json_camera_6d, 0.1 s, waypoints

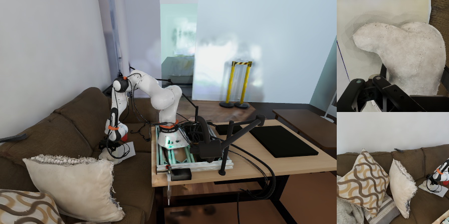R -536 357 1407, -28 89 36, -94 -19 -28, 75. Camera 992, 0 -90 -43
{"arm": {"position": [-0.536, 0.357, 1.407], "rotation": [0.180, 0.412, -0.893, -0.943, -0.187, -0.276], "gripper": 0.075}}

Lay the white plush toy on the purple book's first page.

{"arm": {"position": [-0.534, 0.353, 1.403], "rotation": [0.202, 0.424, -0.883, -0.936, -0.184, -0.302], "gripper": 0.036}}
